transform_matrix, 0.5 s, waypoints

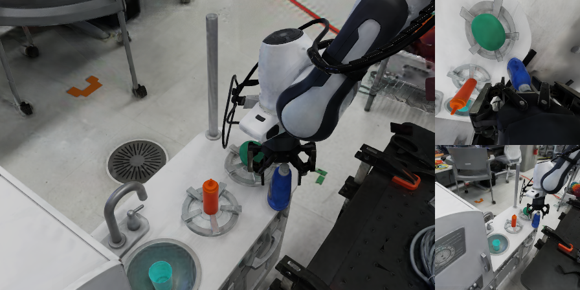R 509 -121 78, -17 6 -98, -81 -58 10, 75. Camera 257 404 814, 43 -52 -74, -77 -64 0
matrix: 0.564 -0.809 -0.167 0.509 -0.813 -0.579 0.063 -0.121 -0.148 0.100 -0.984 0.078; gripper: 0.075

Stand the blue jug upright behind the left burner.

matrix: 0.572 -0.803 -0.168 0.509 -0.809 -0.586 0.047 -0.125 -0.136 0.109 -0.985 0.077; gripper: 0.020
